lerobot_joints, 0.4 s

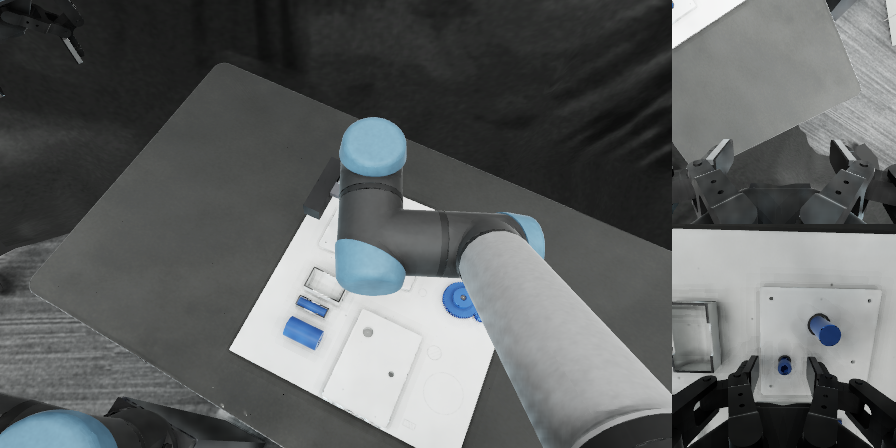R joints -157 -67 111 -135 -90 -67, 451 87 40, 0 0 -100, 100 0 0, 44. L joints -167 -104 100 -86 -90 133, 351 469 363, -1 0 -100, -87 50 1, 85. Camera 154 -10 766, 39 19 -90, 44 -90 0
{"right_j1.pos": -157.1, "right_j2.pos": -66.5, "right_j3.pos": 111.4, "right_j4.pos": -135.0, "right_j5.pos": -90.0, "right_j6.pos": -67.0, "right_grip.pos": 52, "left_j1.pos": -166.8, "left_j2.pos": -103.5, "left_j3.pos": 100.3, "left_j4.pos": -86.5, "left_j5.pos": -90.0, "left_j6.pos": 133.0, "left_grip.pos": 100}

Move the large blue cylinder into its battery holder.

{"right_j1.pos": -155.9, "right_j2.pos": -72.1, "right_j3.pos": 112.2, "right_j4.pos": -130.3, "right_j5.pos": -90.0, "right_j6.pos": -65.8, "right_grip.pos": 52, "left_j1.pos": -166.8, "left_j2.pos": -103.5, "left_j3.pos": 100.3, "left_j4.pos": -86.5, "left_j5.pos": -90.0, "left_j6.pos": 133.0, "left_grip.pos": 99}
